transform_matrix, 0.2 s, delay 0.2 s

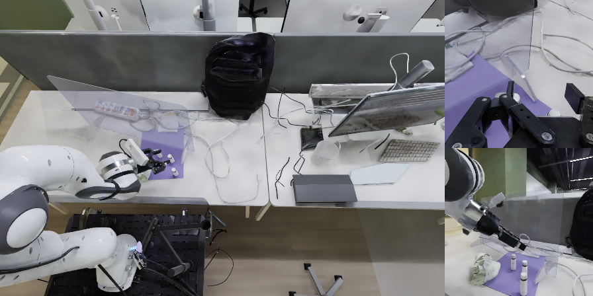R 419 -167 174, 56 -60 -57, -73 -68 0, 71. Camera 5 -464 1106, 44 1 -90, 1 -100 -1
matrix: 0.391 -0.729 0.562 0.419 -0.418 -0.684 -0.597 -0.167 0.820 -0.001 -0.572 0.174; gripper: 0.071

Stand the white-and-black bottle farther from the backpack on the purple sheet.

done
